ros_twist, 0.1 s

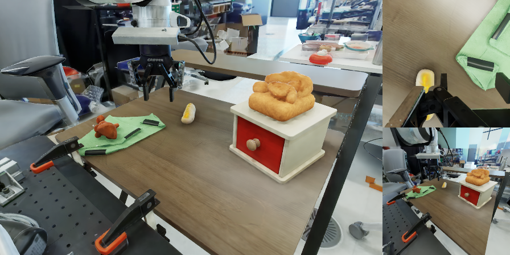R 569 110 83, -9 -3 -99, -59 80 3, 66. Camera 233 -353 325, 60 62 -51, 69 -72 -5

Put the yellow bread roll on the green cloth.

twist: {linear: {x: 0.054, y: -0.021, z: -0.005}, angular: {x: 0.05, y: -0.07, z: 0.01}}
gripper: {position: 0.066}
